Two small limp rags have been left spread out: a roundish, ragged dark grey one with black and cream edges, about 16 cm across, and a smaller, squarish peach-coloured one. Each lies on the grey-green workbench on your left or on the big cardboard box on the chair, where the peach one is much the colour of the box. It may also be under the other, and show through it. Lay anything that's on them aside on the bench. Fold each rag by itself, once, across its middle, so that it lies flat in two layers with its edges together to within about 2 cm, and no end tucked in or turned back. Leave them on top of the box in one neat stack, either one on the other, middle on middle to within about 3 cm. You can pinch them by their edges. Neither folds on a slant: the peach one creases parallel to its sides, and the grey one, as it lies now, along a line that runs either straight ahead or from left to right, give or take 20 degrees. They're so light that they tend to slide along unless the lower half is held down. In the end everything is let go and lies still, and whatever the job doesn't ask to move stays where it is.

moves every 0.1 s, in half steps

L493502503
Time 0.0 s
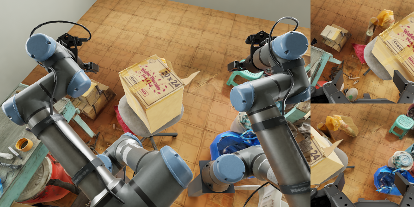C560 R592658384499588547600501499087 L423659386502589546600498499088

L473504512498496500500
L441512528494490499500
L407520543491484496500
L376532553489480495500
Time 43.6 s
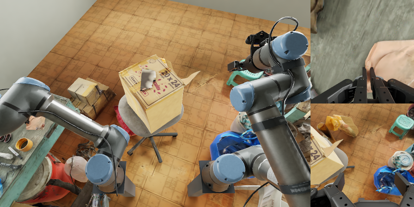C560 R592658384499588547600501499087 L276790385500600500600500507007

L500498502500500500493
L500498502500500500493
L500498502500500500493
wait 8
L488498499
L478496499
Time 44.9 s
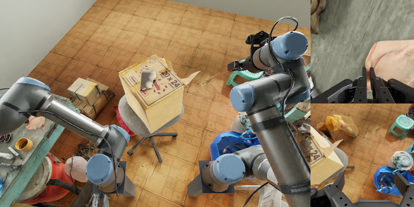C560 R592658384499588547600501499087 L275789386500600500600501507007

L470498498
L475504494
L477504495
L481504494
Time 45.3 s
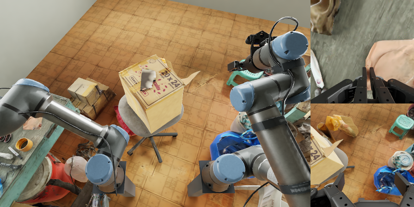C560 R592658384499588547600501499087 L270788386499600500600501507007

L485504495
L487504495
L486504497
L485504495
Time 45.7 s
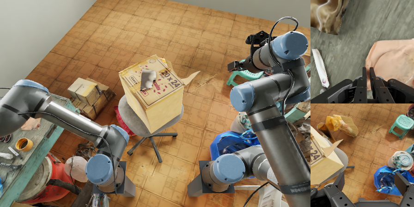C560 R592658384499588547600501499087 L268788386499600500600501507007

L487504495
L489504495
L491504496
L491504496
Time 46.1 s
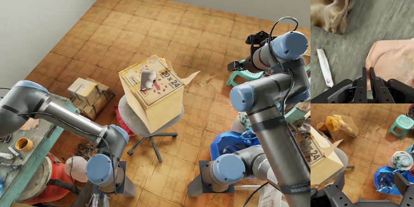C560 R592658384499588547600501499087 L265788385499600500600501507007

L491504496
L493506496
L493506496
L495506495
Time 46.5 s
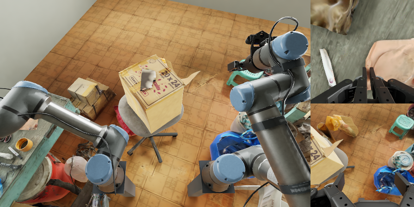C560 R592658384499588547600501499087 L264788385499600500600501507007

L495504495
L495504495
L495504497
L495506497
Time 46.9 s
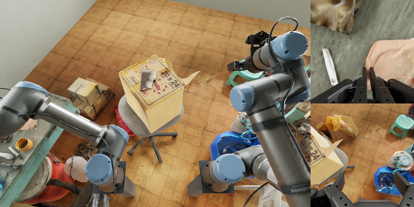C560 R592658384499588547600501499087 L263788385499600500600501507007

L495506497
L495506497
L495504495
L495504495
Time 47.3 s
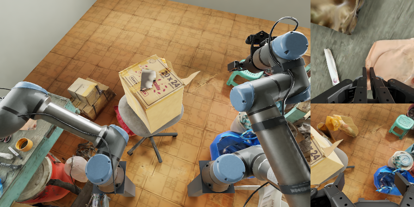C560 R592658384499588547600501499087 L262788385499600500600501507007

L495504495
L497506497
L498506498
L499506496
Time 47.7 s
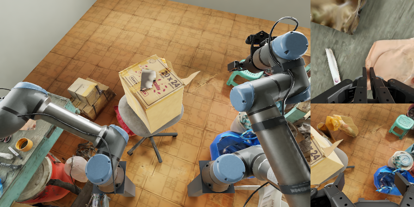C560 R592658384499588547600501499087 L261788385499600500600501507007

L501506496
L501506496
L500504498
hold
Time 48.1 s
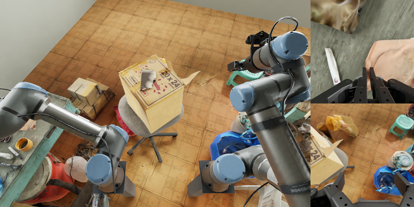C560 R592658384499588547600501499087 L261788385500600500600500507007

hold
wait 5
L502500500501500516493
L502500500499500533493
L508490502498500545493
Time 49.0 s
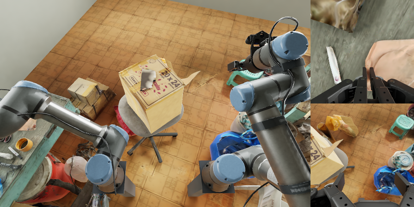C560 R592658384499588547600501499087 L261789384487599499599513507007

L505478503498500547493
L512472503498500547493
L513472505496500546493
L518470504496500546493
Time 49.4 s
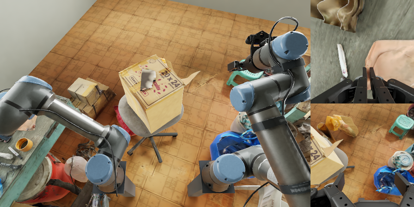C560 R592658384499588547600501499087 L263785384459591497591541506007

L520468504496500546493
L526470504498500538493
L527476506499500531493
L530482504499500524493
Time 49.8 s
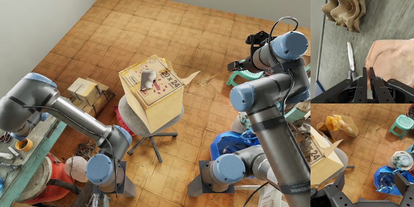C560 R592658384499588547600501499087 L267780385439579496579561506007

L526484504499500522494
L530490504499500516494
L532498503499502512494
L536500506499502512494
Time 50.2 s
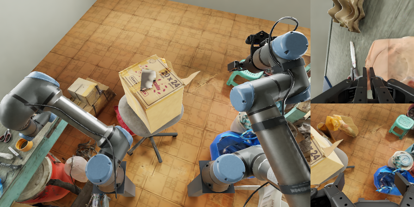C560 R592658384499588547600501499087 L272778385431572496572569505007

L534500503499500512494
L536500506499500512494
L534500503499500512494
L536500504499500512494
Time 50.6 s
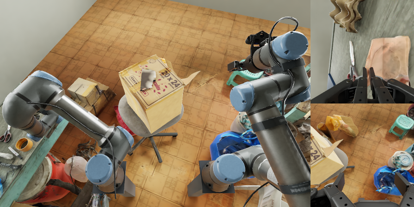C560 R592658384499588547600501499087 L277778385426567495567574505006

L528500504498500510494
L526508504498500508494
L522516503498500508494
L522520503500500508494
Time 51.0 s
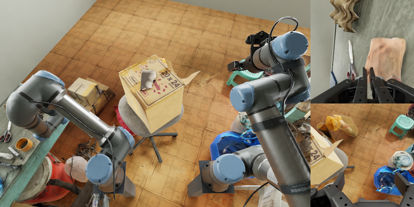C560 R592658384499588547600501499087 L282780386422562494562579505006

L520518502500500508494
L518516502500502508494
L518514502499502506494
L516512503499500506494
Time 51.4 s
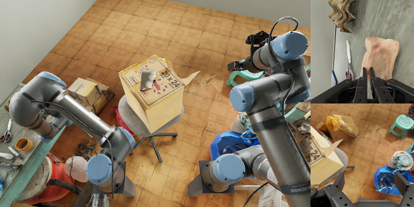C560 R592658384499588547600501499087 L285783386419558495558581504006

L516512503
L514510503501500504494
L512508503501502504494
L512508503
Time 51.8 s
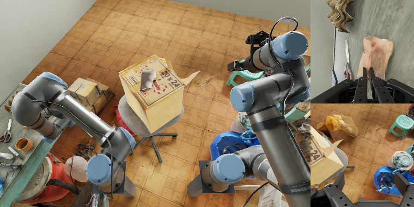C560 R592658384499588547600501499087 L287784386417556495556583504006

L511510505499500504494
L510508502
L505504503
L504500501500500502521
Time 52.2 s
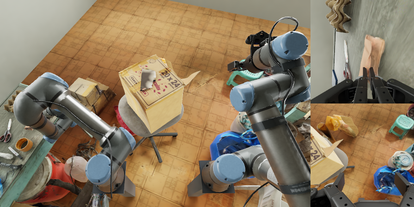C560 R592658384499588547600501499087 L288786386417555494555584504004

L502500502500500500521
L502500502500500500524
L502498502502502500510
L500494502
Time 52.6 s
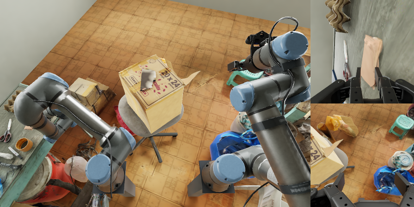C560 R592658384499588547600501499087 L288786386416555494554584504027

hold
hold
hold
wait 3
L500500500501500484500
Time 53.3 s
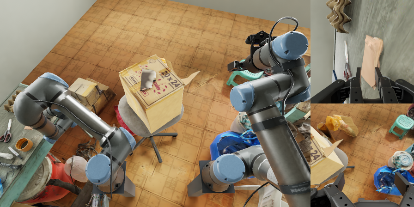C560 R592658384499588547600501499087 L288786386417555495555583504027

L500500500501500467500
L500498500502500455500
L500498500502500455500
L500498498503500456500
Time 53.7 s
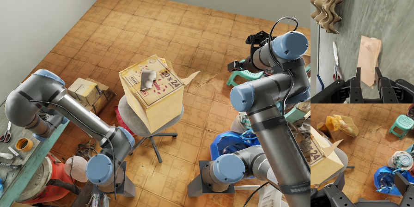C560 R592658384499588547600501499087 L288785387431572496572569505027

L502498498503500456500
L500496500503500456500
L500496502503500456500
L500496500503500456500
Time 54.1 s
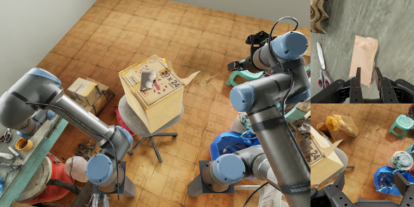C560 R592658384499588547600501499087 L288785386457590497590543506027

L500498500503500456500
L500496500503500456500
L500496500503500456500
L500494500503500456500
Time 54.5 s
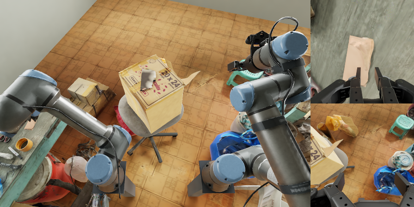C560 R592658384499588547600501499087 L288784386481598499598519507027

L500496500502500455500
L500500500500500471500
L502504498501500488500
L504506499
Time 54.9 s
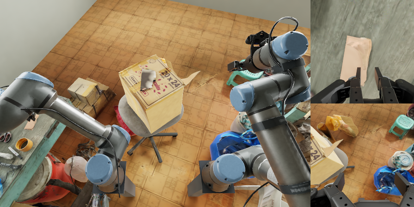C560 R592658384499588547600501499087 L288783386500600500600500507027

L504504499
hold
hold
L500512500500508500500
L498530502498524500500
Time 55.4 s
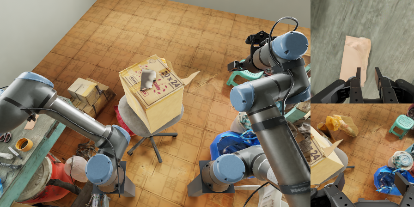C560 R592658384499588547600501499087 L288784386500600501600500506027

L496550501498538500500
L496546501498536500500
L500526502500520500500
L500508502500506500500
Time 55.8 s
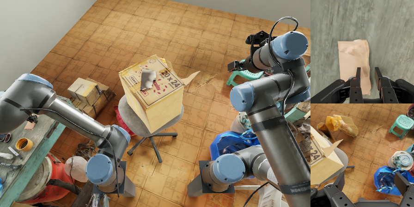C560 R592658384499588547600501499087 L288790386500600500599500486027

hold
hold
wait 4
L500502500500500500473
L500500500500500500473
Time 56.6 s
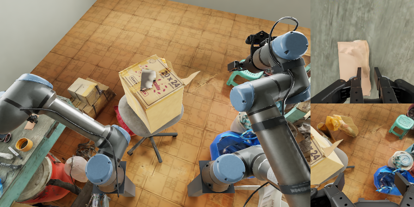C560 R592658384499588547600501499087 L288791387500600500599500486025

L500500500500500500475
L500500500500500500490
L500500500500500500491
L500500500500500500491
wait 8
L494466501
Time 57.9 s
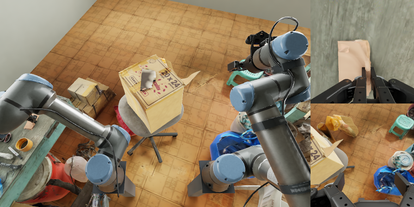C560 R592658384499588547600501499087 L288791387500600500599500486010

L485432501
L487404503
L493404505
L529414508
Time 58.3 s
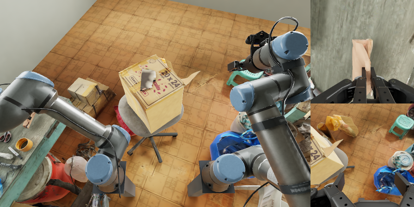C560 R592658384499588547600501499087 L287776387501600500599499486010

L558420515
L592428518500498500491
L602430520
L610434522500496500491
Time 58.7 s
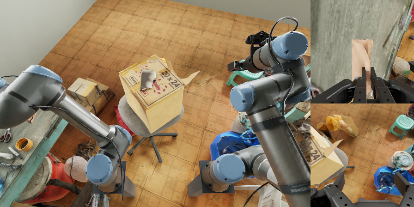C560 R592658384499588547600501499087 L302763391500600500599499487009

L608434521
L608434519500496500491
L608434519
L610434520
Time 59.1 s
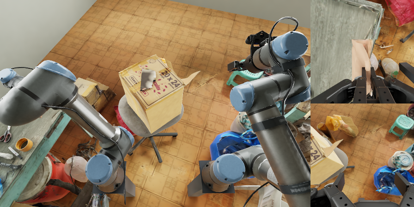C560 R592658384499588547600501499087 L322751395500600500599499489009

L610434520500498500491
L610434520
L610434520500496500491
L608434521
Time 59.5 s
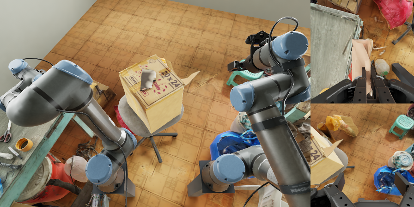C560 R592658384499588547600501499087 L342739398500600500600499490009

L608434519500496500491
L608434519
L610436520500496500491
L610436520
